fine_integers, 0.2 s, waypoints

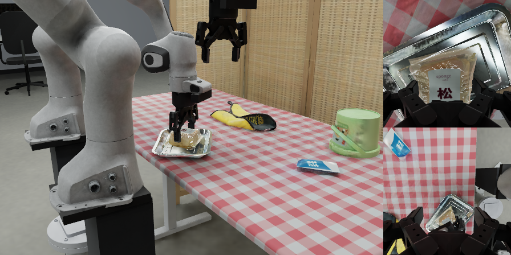R 319 -241 302, -4 1 -100, -100 0 4, 85. L 307 -49 31, 0 0 -100, -86 -52 0, 85. Camera -236 -1075 444, 46 83 -31, 87 -49 -1
31886,-24095,30237,22017,-22107,-559,8497,30655,-4904,3106,27355,-15411,73,8467

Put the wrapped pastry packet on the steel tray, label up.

31882,-24095,30232,22016,-22106,-560,8500,30409,-4575,9233,27359,-15426,-24,8464
